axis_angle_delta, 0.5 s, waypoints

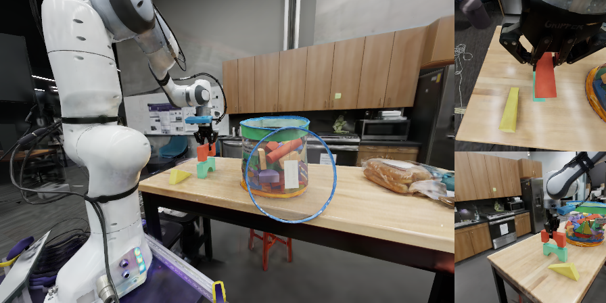R 506 119 142, 0 0 -100, 24 -97 0, 37. Camera -163 -468 308, 81 55 -21, 55 -83 -4

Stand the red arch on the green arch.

position: 0.1 0.2 0.0; rotation: 0.23 -0.87 -0.45 0.2; gripper: 0.0
